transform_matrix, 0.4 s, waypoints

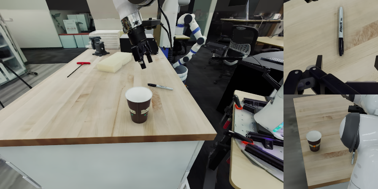R 568 162 110, -39 -8 -92, -21 98 0, 88. Camera 276 632 317, 47 -68 -56, -82 -57 -1
matrix: -0.898 -0.211 -0.387 0.568 -0.195 0.978 -0.080 0.162 0.395 0.003 -0.919 0.110; gripper: 0.088

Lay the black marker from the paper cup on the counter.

done
